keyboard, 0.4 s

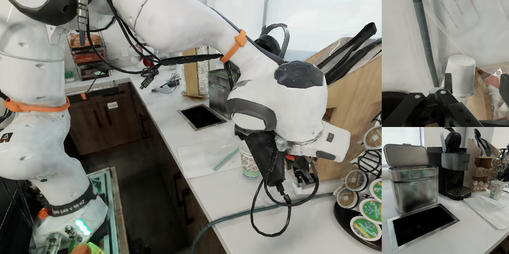R 260 404 385, 30 92 26, -11 -23 97, 52. Camera 487, -4 50 87, 100 9 0

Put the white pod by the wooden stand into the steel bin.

> d1 f2 w1
